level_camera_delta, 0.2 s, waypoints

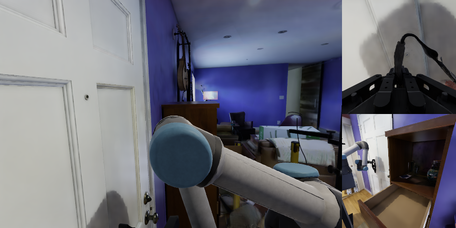R -142 438 400, -97 17 17, 21 26 94, 8. Camera 478, 0 12 99, 100 3 0

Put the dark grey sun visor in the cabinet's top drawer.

R519484497500500501492
